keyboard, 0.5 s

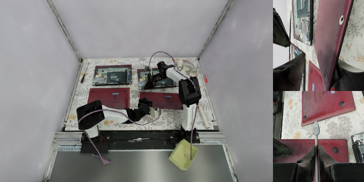R 49 855 528, -91 38 -18, 3 49 87, 5. L 51 886 421, 52 46 72, 10 80 -59, 47. Camera 982, -2 86 50, 100 2 0

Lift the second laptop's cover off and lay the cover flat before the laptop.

R> x5 L> a12 f16 s4 k2 q1 j3
